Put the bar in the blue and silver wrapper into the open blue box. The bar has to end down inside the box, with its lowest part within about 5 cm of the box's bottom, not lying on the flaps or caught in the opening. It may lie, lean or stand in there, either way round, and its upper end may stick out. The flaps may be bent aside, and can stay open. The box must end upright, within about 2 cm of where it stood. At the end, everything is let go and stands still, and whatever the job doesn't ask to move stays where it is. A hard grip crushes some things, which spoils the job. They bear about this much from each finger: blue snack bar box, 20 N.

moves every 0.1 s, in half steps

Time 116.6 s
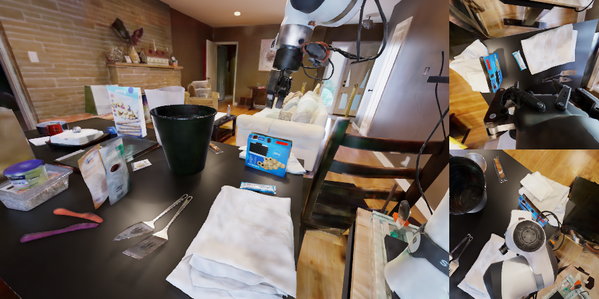C524 R538531391486599495443488419089e615436300

R502512500496516501475
R504524499491532502475
R506536499487544501477
R509542504487552503488
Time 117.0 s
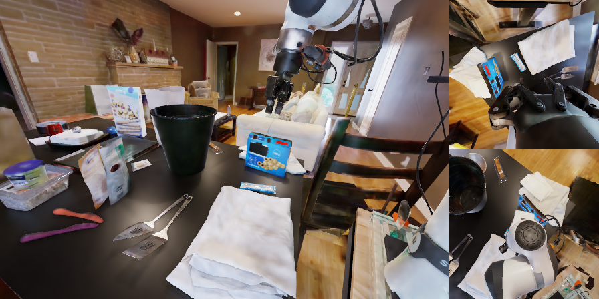C524 R538534390485599492433484428065e614436301

R511544507487554503500
R511544507487556503500
R509542506487556503500
R509542506486558505500
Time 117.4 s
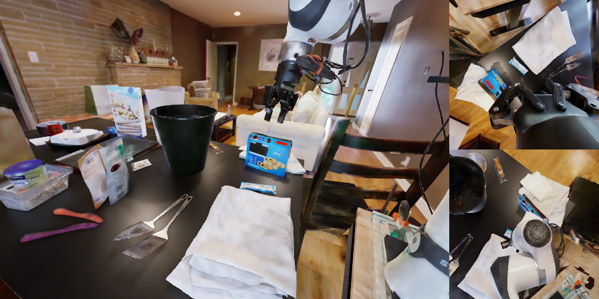C524 R539541390482598490416480449064e613435302

R509542506486558505500
R509542504487558503500
R511542505487558503500
R509540504487556503500
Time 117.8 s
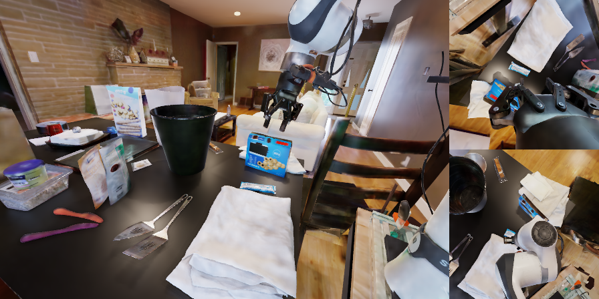C524 R540547391478597489406476476064e611435303

R509540504487556503500
R509542504487558503500
R511542505487558503500
R511542505487558503500
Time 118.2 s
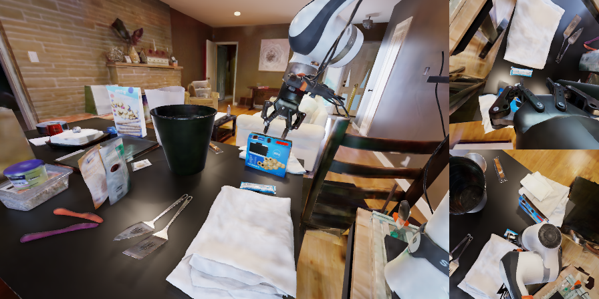C524 R541553391474596489404474504064e610435305

R511542505485556503500
R511542505485556503500
R511542505487558503500
R511542505487558503500
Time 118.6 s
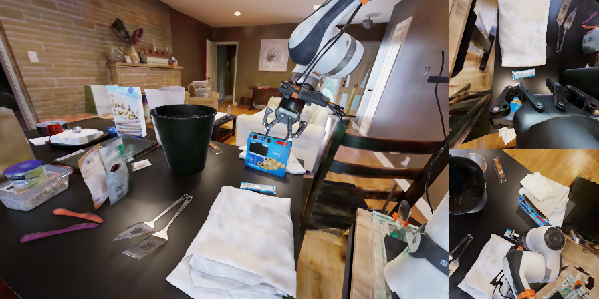C524 R542560391469595489409474532064e608435307

R514542503487558503500
R514542503485556503500
R513542505485556503500
R513542505485558503500
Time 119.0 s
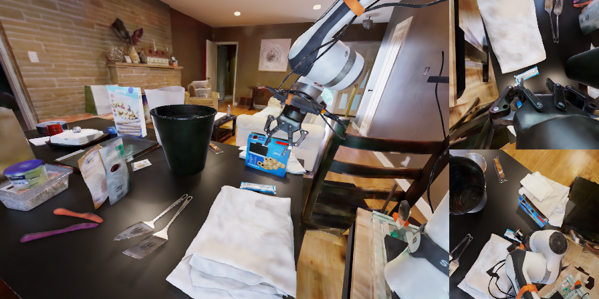C524 R543566391465593491421476557064e606435309

R513542505487558503500
R515544506487558503500
R513544505485556503500
R513544505485556503500
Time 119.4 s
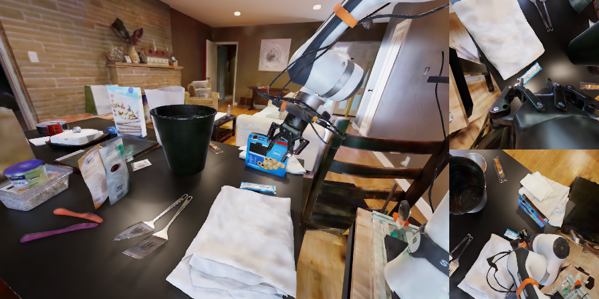C524 R545572391462592495441479578064e604436311

R511544505485556501500
R511544505485556501500
R509544504485556503500
R507544504485556503500
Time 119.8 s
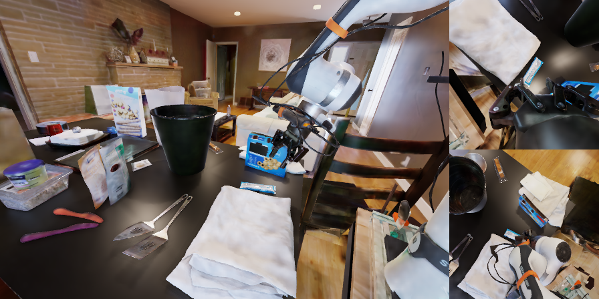C524 R547578392459591499465485593064e600436315

R509546504485556503500
R509548504485556501500
R509552504485554501500
R509552504485552501500
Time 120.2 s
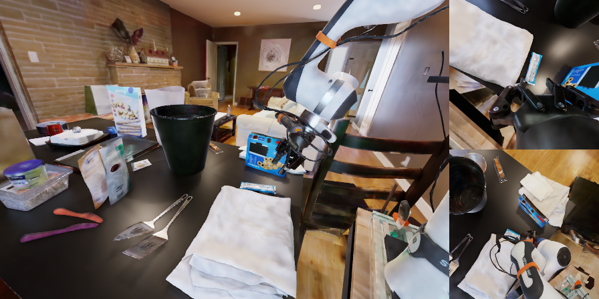C524 R549585392458591504492492599064e596437319

R505538505487538501500
R502534509492530500500
R497528514494524501500
R497526514496522499500
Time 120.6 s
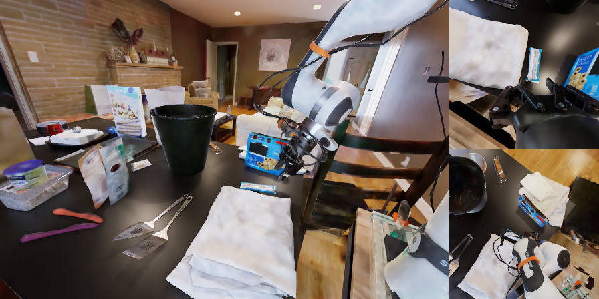C524 R551590391458590505507498600064e592439323

R497524514496516499500
R497524512498514500500
R495522511498514500500
R495522511500512500500
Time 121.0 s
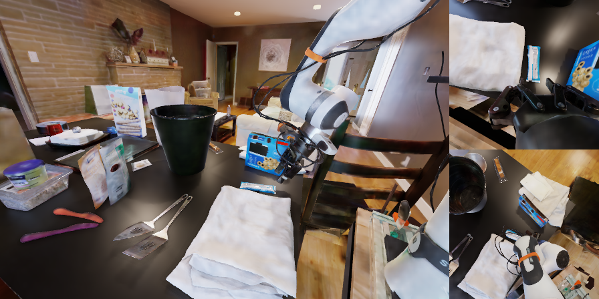C524 R551594391458590506515500599064e589440325

R497520512500510500500
R497514512500506498500
R497508512
R495504511
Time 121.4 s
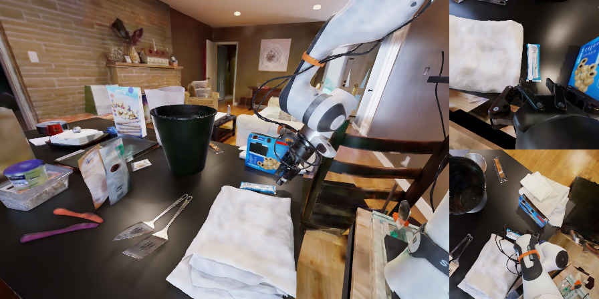C524 R551596392458591506517501598064e587441327

R493500511
R494500509
R494500509
R496500507
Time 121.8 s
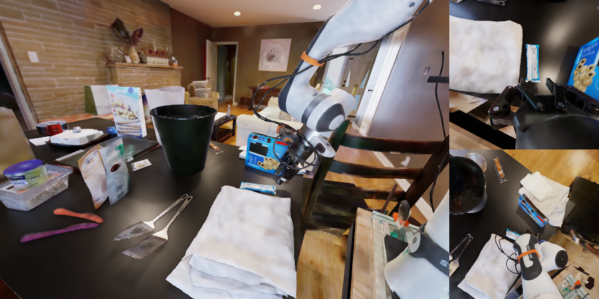C524 R551596392458591507518500598064e587441327

R497500503
hold
hold
hold
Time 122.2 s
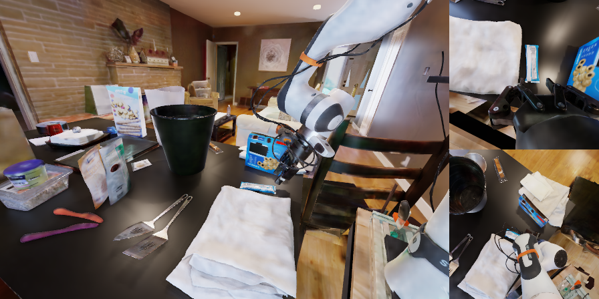C524 R551596393459591507518500598064e586442328

hold
R498526501
R495552503
R493570502
R493582504
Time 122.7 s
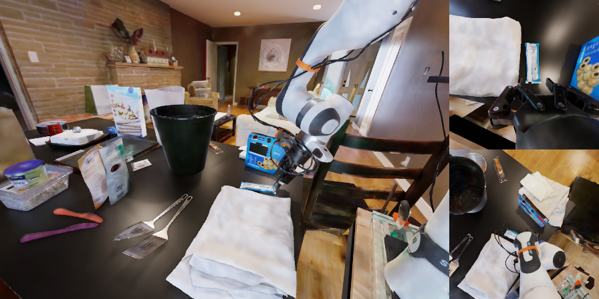C524 R550601392459591509520500598064e582444331

R492574506
R492562508
R492540508
R492520508
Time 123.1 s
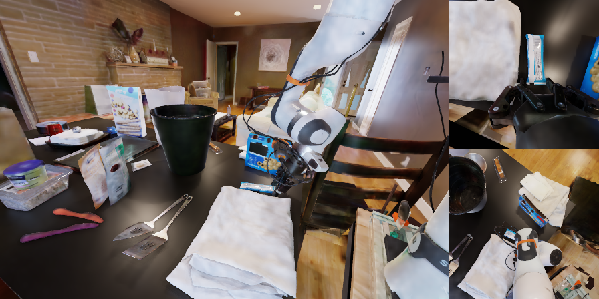C524 R550609393461592508519500598064e575449337

R492506506501498506460
R495504503501498506460
R496506499499498506460
R496502491497496505460
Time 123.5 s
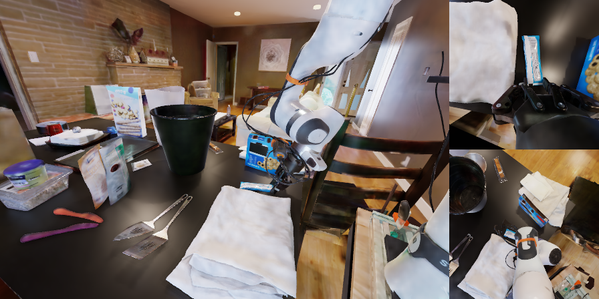C524 R549609395461592510520498598047e575450338

R497504487497496505460
R497504487497496505460
R499504487497496505460
R499504487497496505490
R499504487497496505490
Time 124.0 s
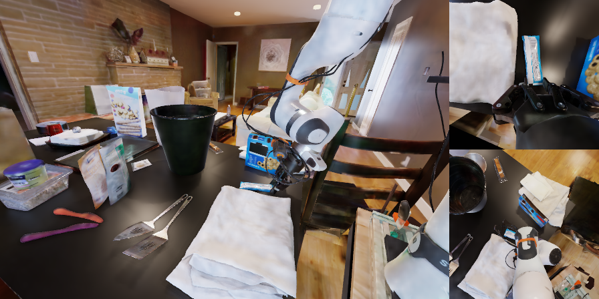C524 R549609395460591510520498598046e575450338

R499504487497496505490
R501504488
R502476492498496500490
R501446496501492496490
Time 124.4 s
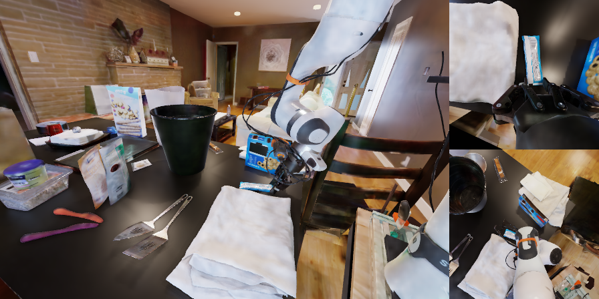C524 R549609395460591508518499598046e576449337

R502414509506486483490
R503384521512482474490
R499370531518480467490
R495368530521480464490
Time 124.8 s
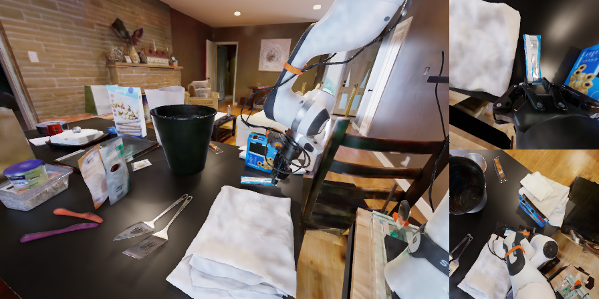C524 R549598399473596507506494600041e580444331

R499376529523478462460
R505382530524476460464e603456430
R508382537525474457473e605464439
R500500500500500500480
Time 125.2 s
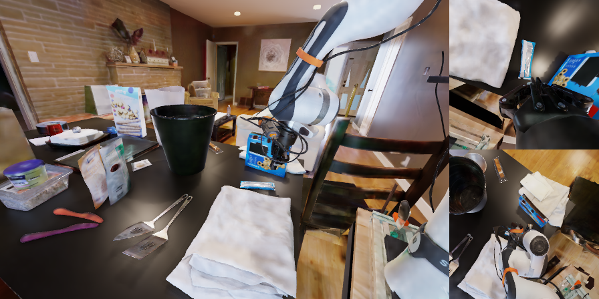C524 R549588403485598511495488599006e587440324

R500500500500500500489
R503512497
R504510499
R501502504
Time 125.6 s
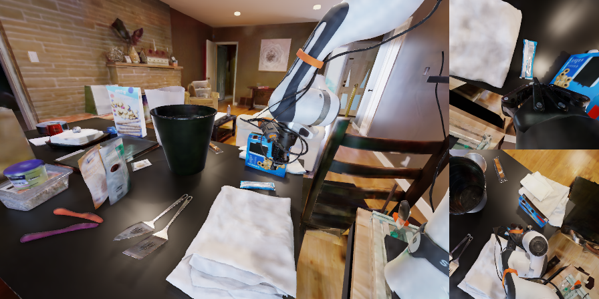C524 R549590401486598510496490599000e587440324

R500494510
R497490512
R497488512
R497490512
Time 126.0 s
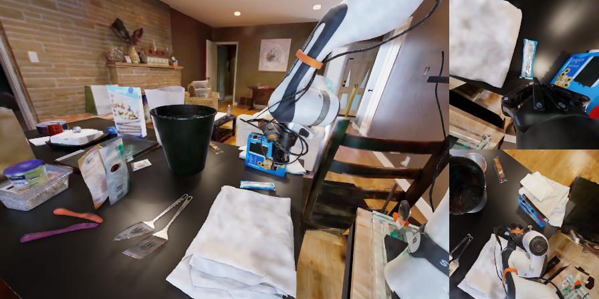C524 R549590402485598510496490599000e586441325

R498490508
R497492505
R498494501
R499496498
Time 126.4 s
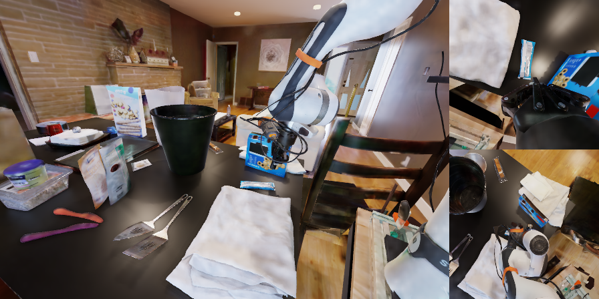C524 R549589403485598510496489599000e587441325

R499496498
R500496498
hold
hold
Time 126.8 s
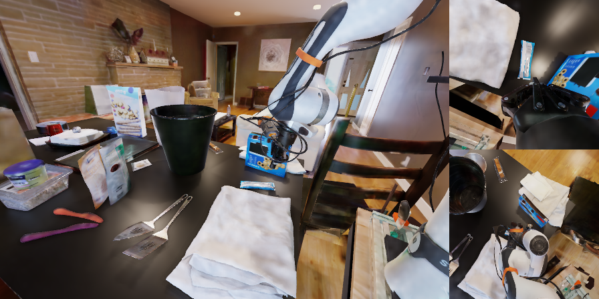C524 R549589403484598511496489599000e587440325

R503500497
R503502495
R503502495
R503502497
hold
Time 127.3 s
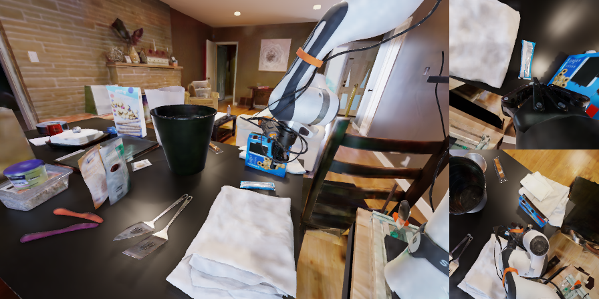C524 R549589402485598510496489599000e587440325

hold
hold
hold
R501510496496504501540
R504520493493508502540
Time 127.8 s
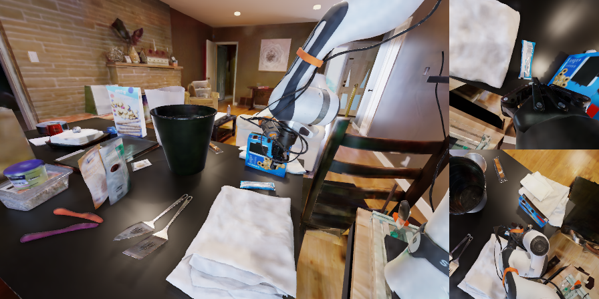C524 R549589402484598510497489599008e587440325

R505536489489510502540
R505550487485512501540
R503566486484510500540
R500576490484510500540
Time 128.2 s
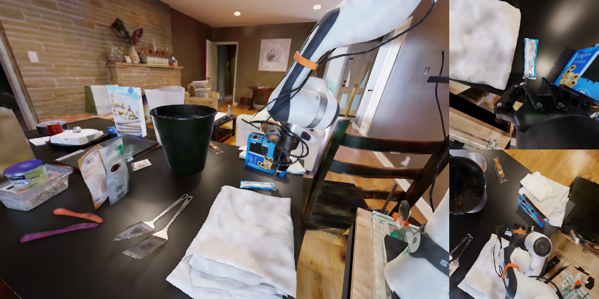C524 R551594399482598507504494600046e585442327

R496564499488506499539
R493560504490504500529
R492556508492504500520
R490552508492502500510
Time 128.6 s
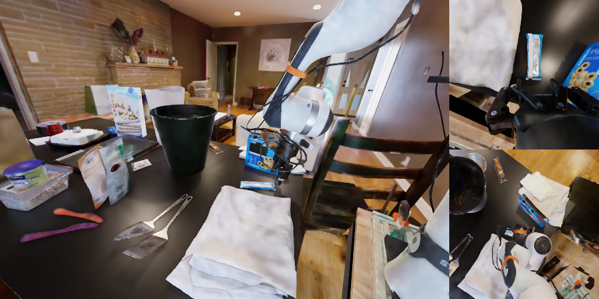C524 R551600397482598503507498600080e581444331

R491544510494502499500
R491540510
R491536510
R491536510
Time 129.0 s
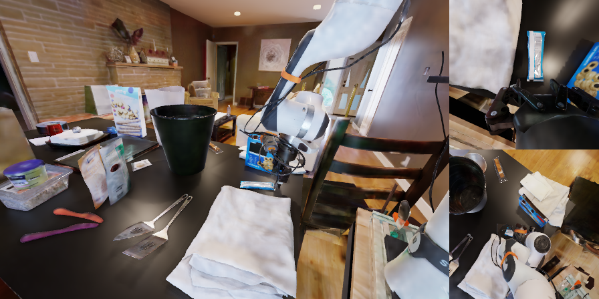C524 R551604397482598502507499600081e579446334

R493534513
R493536513
R493536513
R493532513
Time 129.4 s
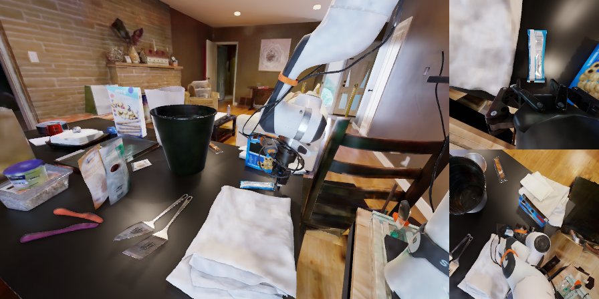C524 R551606397482598502507500600081e577448336

R495526513
R495522513
R495518513
R493518513
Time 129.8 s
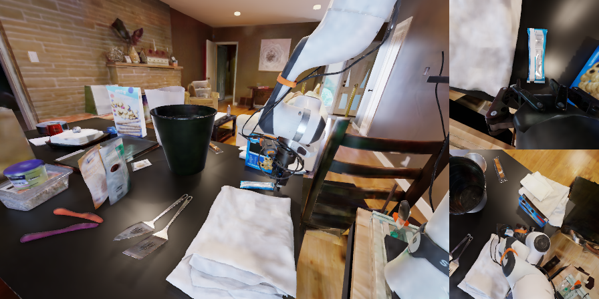C524 R551607397482598502507500600081e577449337

R493518511
R496516509
R498514508
R499508504
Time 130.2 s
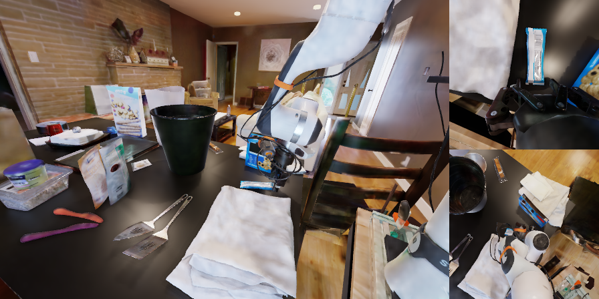C524 R550609399483599501507500600081e575450338

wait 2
R500494500
R500494498
R500494498
R500494498
R500494498
R500494498
R500494498
R500494498
R500496498
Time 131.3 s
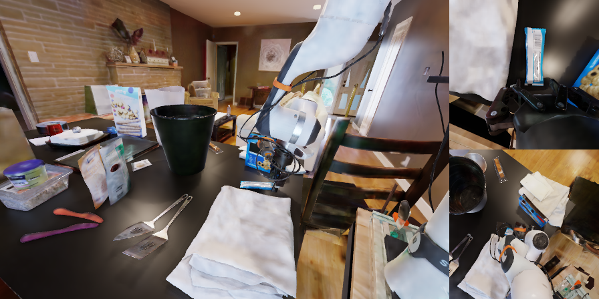C524 R550609399483599502507500600081e575450339

R501496496
R501498496
R503500495
R503500495
R503500497
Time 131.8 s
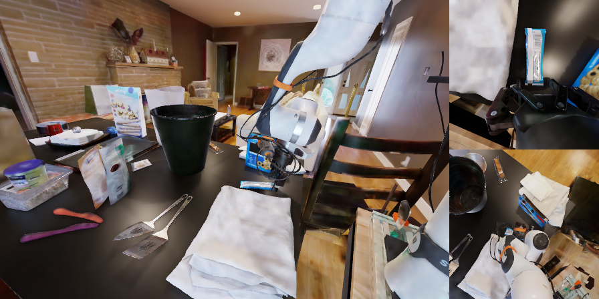C524 R550609399483599502507500600081e575450339

R500500498
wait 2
R500506498
R501510496
R501510496
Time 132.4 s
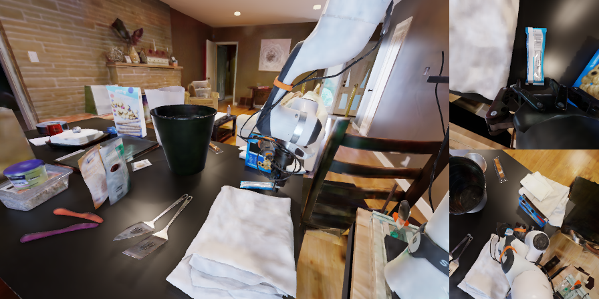C524 R551609399483599501507500600081e575450339

R500510498
R498508500
R498508501
R498508501500500500460
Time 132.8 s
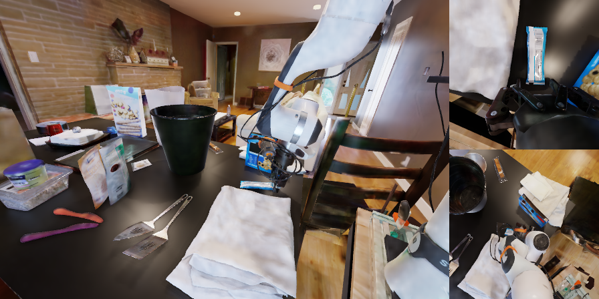C524 R551609398483599501507500600079e575450339

R498508501500500500460
R498508501500500500460
R499508504500500500460
R499506504500500500460
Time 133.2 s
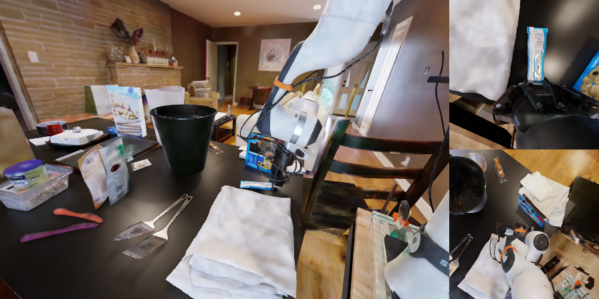C524 R551609398482598501507500600047e575450339

R500508502500500500460
R500508502500500500460
R500508502500500498460
R500508500500500498460
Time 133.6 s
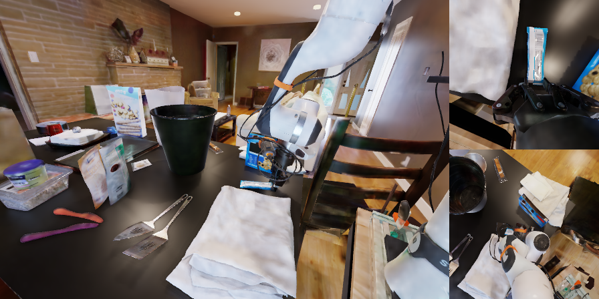C524 R550609398482598502507500600046e576450339

R500508500
R500508500
R500508500
R500508500
R500508500
R500508500
R500508500
R500508500
R500508500
R500508500
R500508500
R500508500
R500508500
R500508500
R500508500
R500508500
R500508500
R500500500
R500492500
R500480500
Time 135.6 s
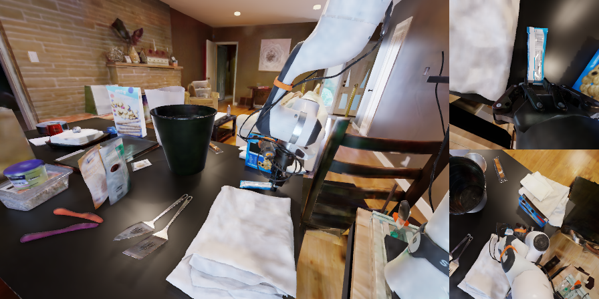C524 R550609398482598502507499600046e575450339

R500468500
R500468500
R499468498
R498470493
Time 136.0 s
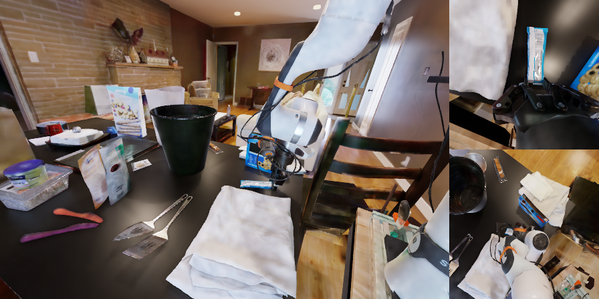C524 R551609400484599502507499600046e575450339

R496472491
R496472491
R494472490
R494472490
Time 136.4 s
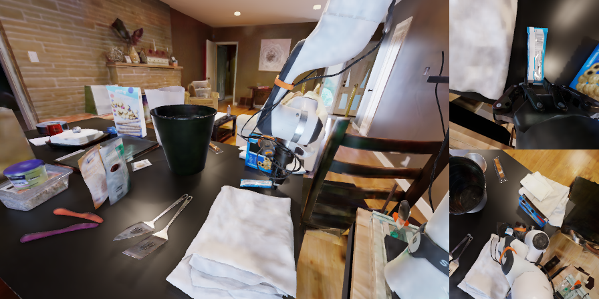C524 R551607400484599502507499600046e576449338

R496478489
R500486492
R503496495
hold
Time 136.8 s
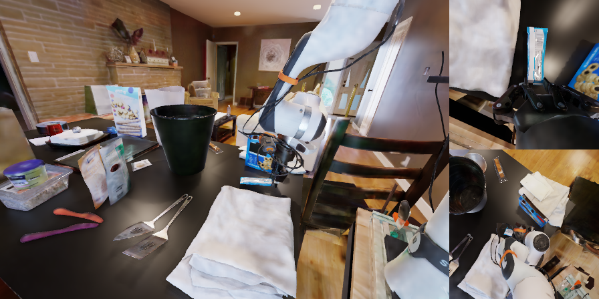C524 R550604398483598502508499600046e577447335

R501506502
R501506504
R499506506
R499506506
R499506506
R499506506
R499506506
R499506506
R498484508500498498490
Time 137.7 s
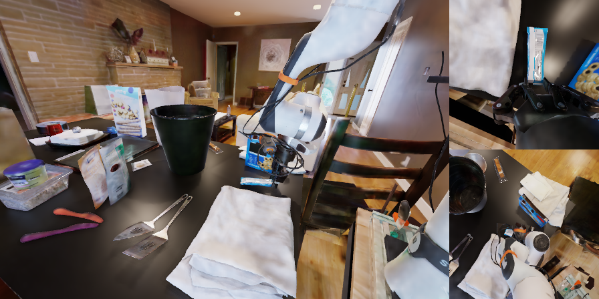C524 R551605398483599502507500600046e578447335

R500464510501496494490
R499440514505490489490
R494420515508486483490
R489410512511484480490
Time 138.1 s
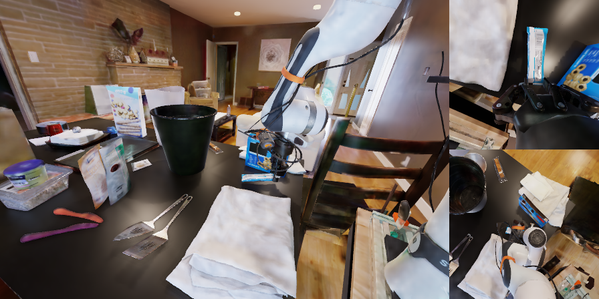C524 R552599403492600504500496600046e578445331

R488408507513482479490
R490410506514478477490
R494414509514476475490
R495414513515476471490
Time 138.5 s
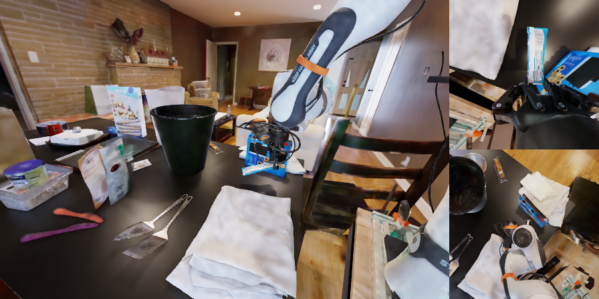C524 R551587407507599512486489598046e583441325

R491412520516474469490
R490410526516474469490
R487410530516472467490
R488412532518472467490
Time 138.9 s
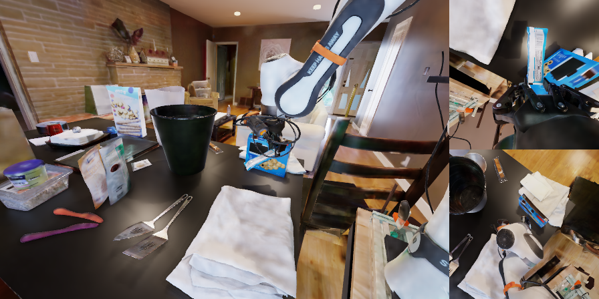C524 R552576412523594523469484594046e588439321

R488412532518470467490
R489414530518470467490
R487416530517470465490
R485416529517470465490
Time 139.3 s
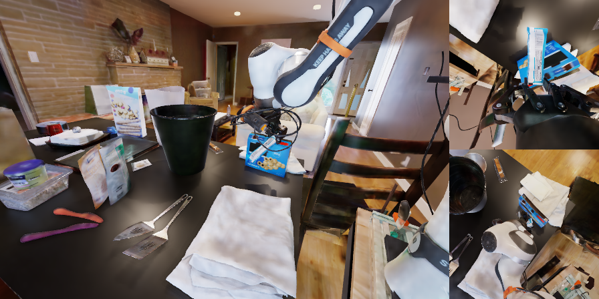C524 R552564419537585537452483586046e590438319

R483416529517470465490
R483418529517468465490
R485418527517468465490
R485418527515466464490
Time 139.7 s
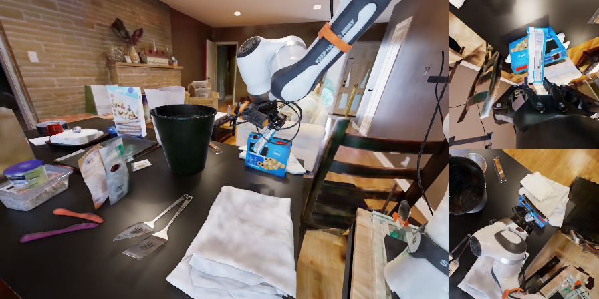C524 R552552426546572552437485576046e589438318

R486418525513466464490
R486418525513466462490
R486418525513466462490
R486420525511464462490
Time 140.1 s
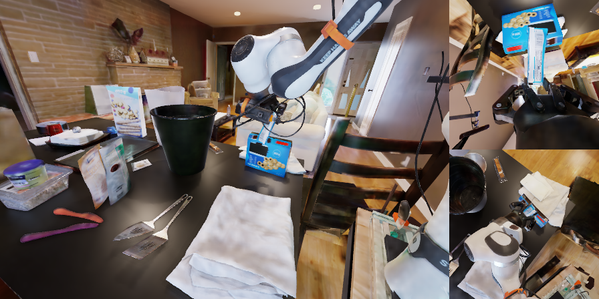C524 R551540432550556566424492565046e590438317

R486422523511464462490
R487446511505474472490
R488468497500484484490
R487488487496490491490
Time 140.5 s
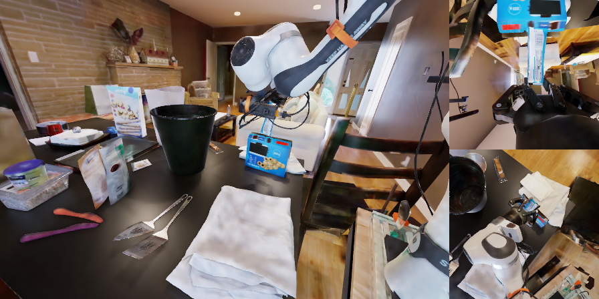C524 R551532437550546574418498557046e591438317

R488494483495492495490
R488496483495492497490
R488498483495494497490
R492498484494494499490
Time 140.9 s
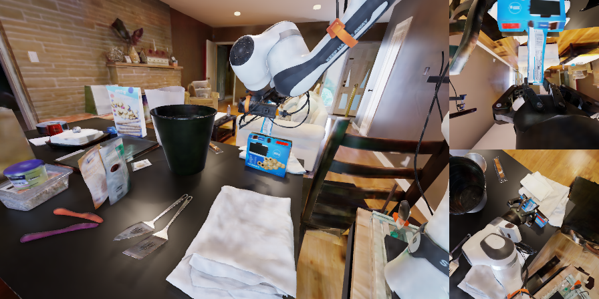C524 R550531436549545574416500555046e592438317

R495502486
R501504488
R504504493
R503504497
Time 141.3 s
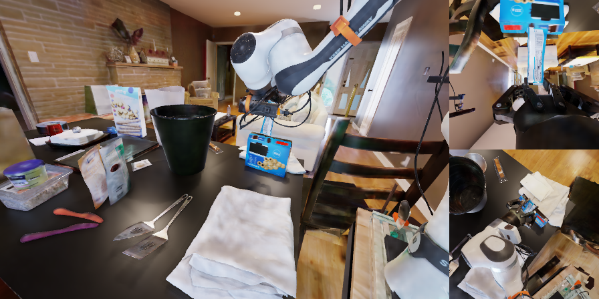C524 R549531434548547574415501553046e593437316

hold
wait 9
R502500507510500494490
R507498512519500488490
R512498517529500480490
